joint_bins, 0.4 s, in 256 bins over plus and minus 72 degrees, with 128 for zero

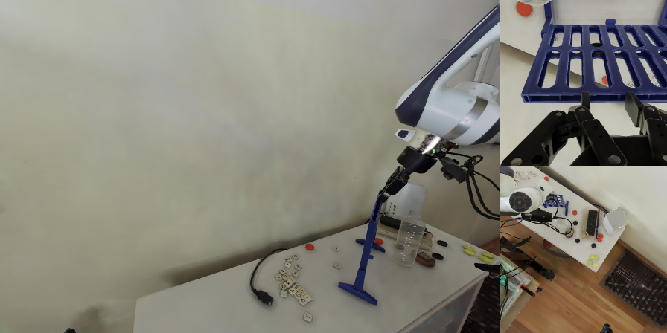R joints -16 3 8 -146 49 162 -83, 504 -61 262, 34 22 -92, -53 85 0, 44. Camera 115 542 539, 89 -34 -30, -36 -93 1

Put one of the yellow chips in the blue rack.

124 118 122 123 122 119 129 157
